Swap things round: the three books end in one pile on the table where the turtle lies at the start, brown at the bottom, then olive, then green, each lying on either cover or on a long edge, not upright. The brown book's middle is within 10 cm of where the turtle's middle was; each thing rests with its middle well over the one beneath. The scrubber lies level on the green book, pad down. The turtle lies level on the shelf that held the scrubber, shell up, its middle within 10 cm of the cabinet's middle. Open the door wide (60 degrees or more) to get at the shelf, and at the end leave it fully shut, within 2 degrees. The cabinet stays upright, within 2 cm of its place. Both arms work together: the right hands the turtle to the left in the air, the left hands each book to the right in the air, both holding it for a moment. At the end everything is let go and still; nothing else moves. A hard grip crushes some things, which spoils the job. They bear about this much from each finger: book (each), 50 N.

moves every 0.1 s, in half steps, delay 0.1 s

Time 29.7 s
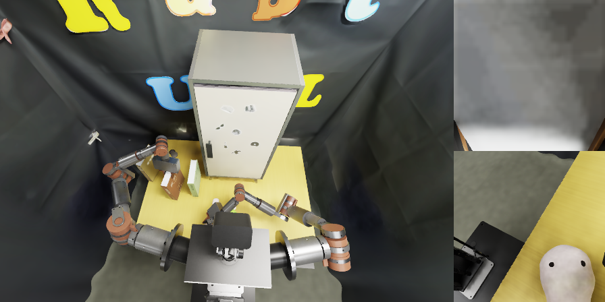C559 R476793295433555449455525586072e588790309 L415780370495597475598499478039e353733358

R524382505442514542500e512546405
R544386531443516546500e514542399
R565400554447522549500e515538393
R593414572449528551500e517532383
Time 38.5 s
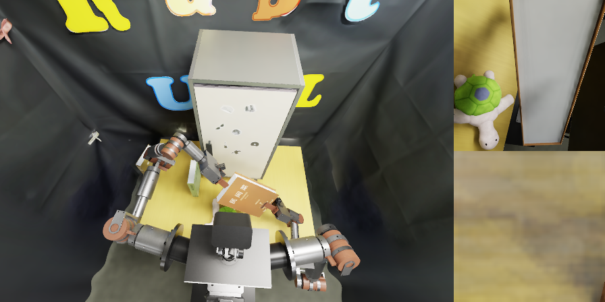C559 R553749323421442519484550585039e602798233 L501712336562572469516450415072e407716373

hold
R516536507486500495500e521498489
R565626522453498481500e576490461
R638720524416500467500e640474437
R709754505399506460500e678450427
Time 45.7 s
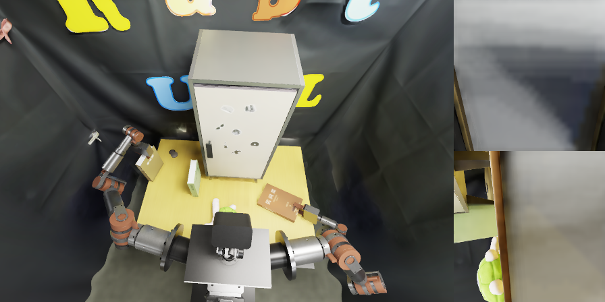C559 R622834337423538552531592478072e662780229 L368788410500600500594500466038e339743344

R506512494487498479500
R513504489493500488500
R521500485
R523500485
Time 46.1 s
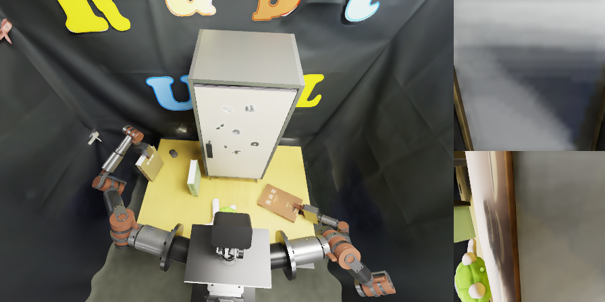C559 R624835335427548549540588473072e667776227 L368788410500600500594500466038e339743344

R523498485
R523498485
R521498487
R513488491
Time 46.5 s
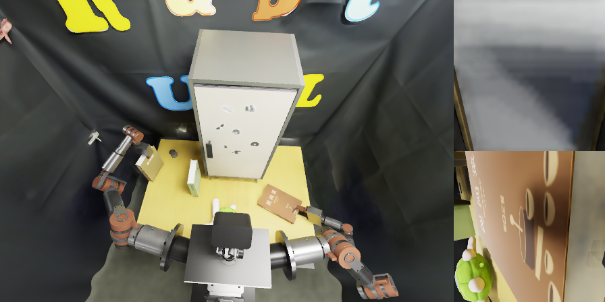C559 R629834332427548549540588473072e668774225 L368788410500600500594500466038e339743344

R510478493
R508474494
R508476494
R508478494
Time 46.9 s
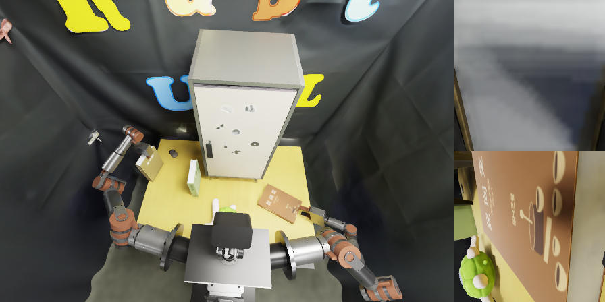C559 R631829331427548549540588473072e669771224 L368788410500600500594500466038e339743344

R506486496
R504488498 L500488498
R504484498e494504494 L500476498
R506484496e490506495 L500472502
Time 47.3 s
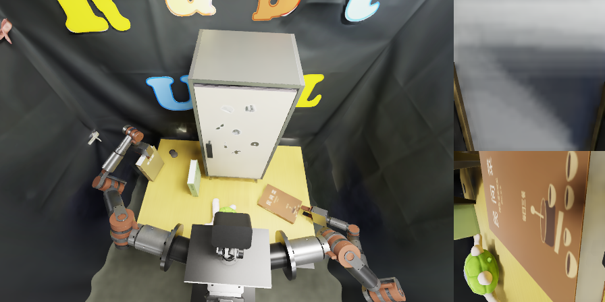C559 R632826330427549549540587473072e670770222 L369787410500600500594500466038e339742344

R508482498 L500472502
R506482498 L500470502
R506482496 L500470502
R506482496 L502472502
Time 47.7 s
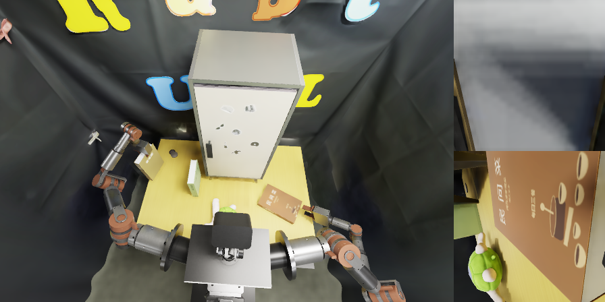C559 R633822330427548549540587473072e669770221 L369780410500600500594500465038e340740346

R504488496e488510497 L500478500
R502496498e486514501 L500490500
hold
hold
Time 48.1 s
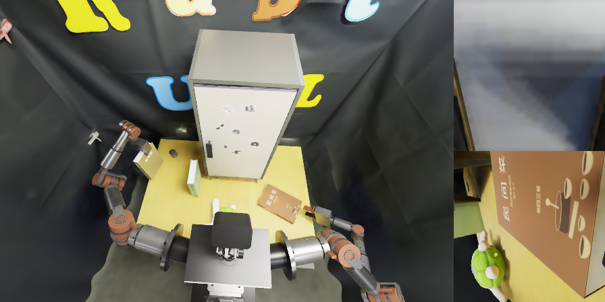C559 R634820329427549548540587472072e668770220 L369778410500600500594500465038e340738347

hold
L510490501500498498500e502496504
L540464500504500492500e507488510
L576428495509502481500e509480515
L603394486510502473500e513468523
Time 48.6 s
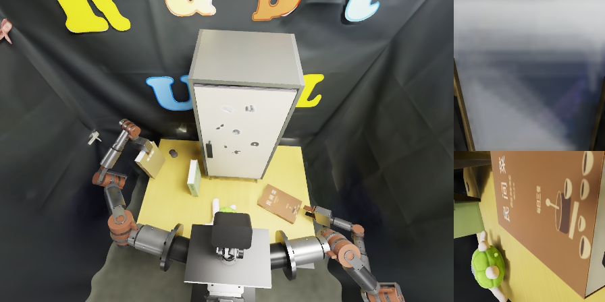C559 R634820329427549548540587472072e668770220 L378770409508600503594494466038e342735349

L618366469510506471500e518456527
L627344444512510469500e520446531
L617338419512514473500e520440529
L602342392511518479500e520432527
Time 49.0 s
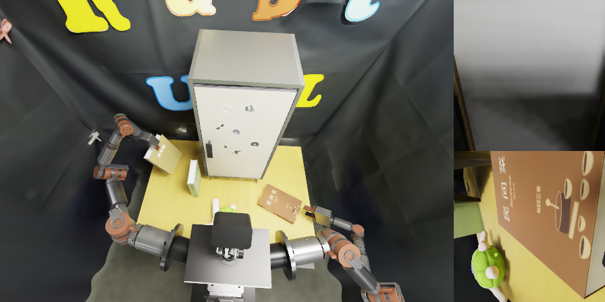C559 R634820329427549548540587472072e668770220 L404738397530595508588476459038e345725354

L580358373511520485500e519430521
L556380364513520491500e517428517
L530410366514518499500e515430511
L510436375516514505500e514434507
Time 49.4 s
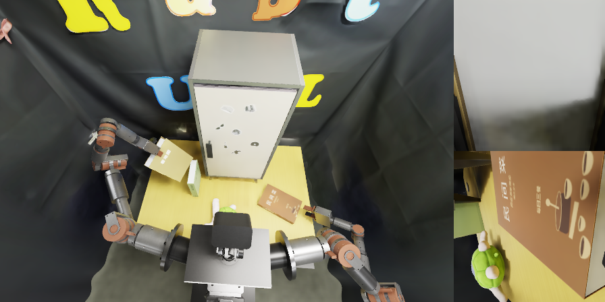C559 R634820329427549548540587472072e668770220 L417713368537592511580474446038e349711358

L498458396516510507500e512440503
L489476419514508507500e508450500
L488488443512506507500e506462498
L492492468508502505500e504476498
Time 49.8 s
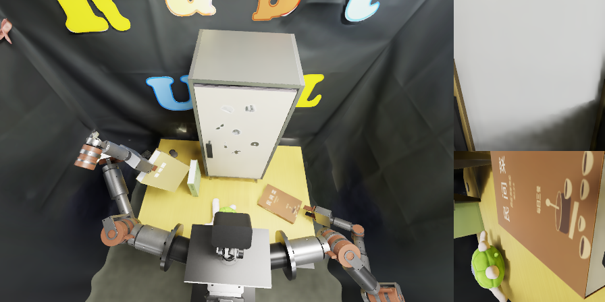C559 R634820329427549548540587472072e668770220 L415707349533593518578485439038e351700359

L497496490e502490500
hold
hold
hold
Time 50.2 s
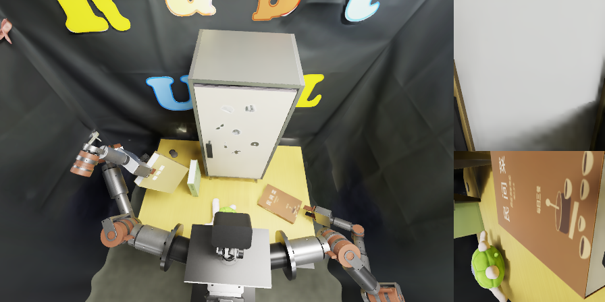C559 R634820329427549548540587472072e668770220 L415706347532593519578486439038e353699360

hold
L512502503498500498500e508506505
L551508513492498493500e535516522
L599520520483496487500e569532542
L643532519477496481500e603552554
L679542513468494476500e630576554
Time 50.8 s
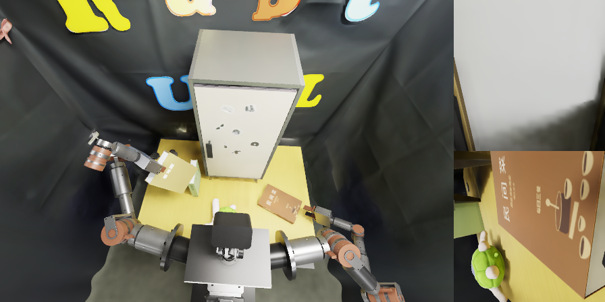C559 R634820329427549548540587472072e668770220 L430709351538591513578476443038e363703365

L698552500462492472500e645598543
L709556481458490471500e656618523
L710554459452492469500e662630500
L691544446452490471500e649628475
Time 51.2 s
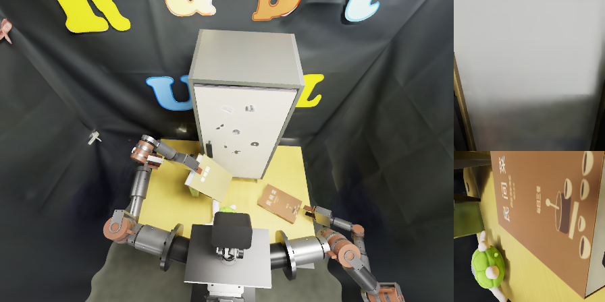C559 R634820329427549548540587472072e668770220 L479720348560579489571440464038e397727371

L671534439454490473500e634618458
L639522439461492478500e609600449
L603512448467494484500e585574453
L556506469481498491500e546544467
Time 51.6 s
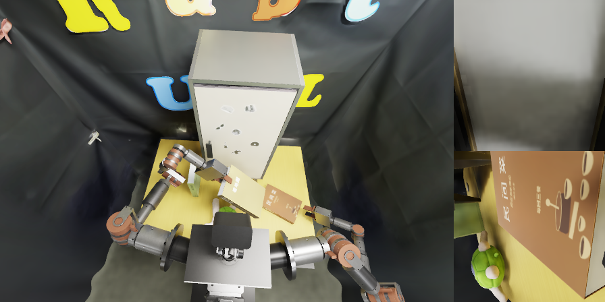C559 R634820329427549548540587472072e668770220 L510724337574561473561421490038e420747364

L521502487494500496500e517518487
L504500498
hold
hold
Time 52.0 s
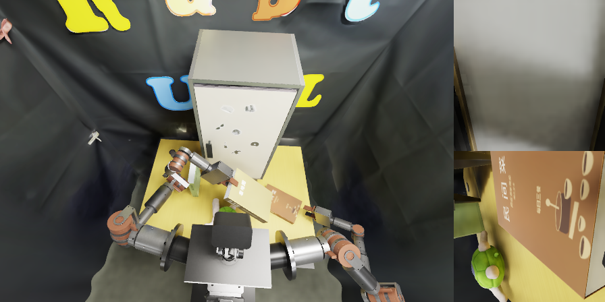C559 R634820329427549548540587472072e666771220 L512725335575559471560420492038e424750361

hold
R480496495500498506500e490506497
R425486481501496524500e459526488
R360466469507494546500e418546477
R312432465514492565500e384562477
R288386471521488579500e359566487
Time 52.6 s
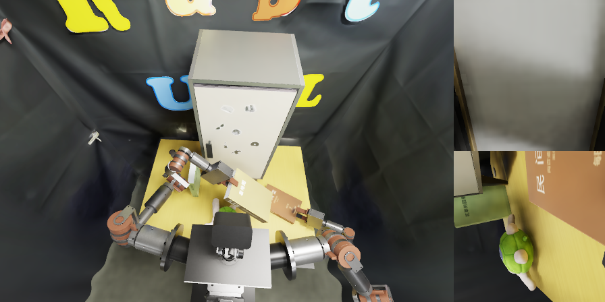C559 R612815324416527546518596477072e656777218 L512725335575559471560420492038e424750361

R290340477527488584500e344564500
R322312481533488584500e342554510
R373316482535492576500e357540519
R417342483532494560500e385524521
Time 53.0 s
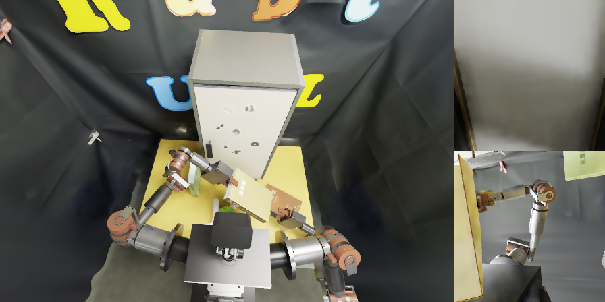C559 R569776318417457535454589499072e624789218 L512725335575559471560420492038e424750361

R457402489520496537500e429512516
R486462497507498514500e472504508
R498492500
hold
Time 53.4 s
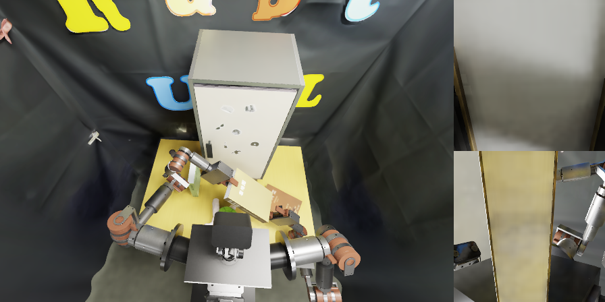C559 R563763316424442529440580506072e612792220 L512725335575559471560420492038e424750361

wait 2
R490492503500500500495
R482484507500500500495
R483482509500500500491
R483482509500500500491
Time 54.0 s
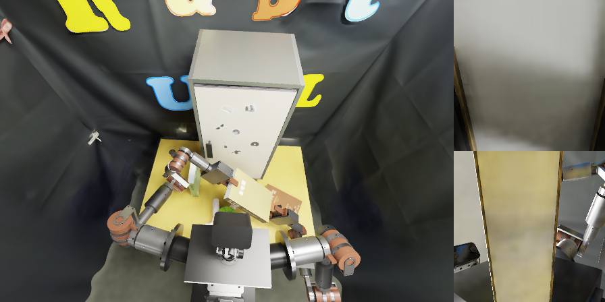C559 R561761317424442529441580506064e610792220 L512725335575559471560420492038e424750361

R484486507500500500495
R484486507
R483484509
R483480509
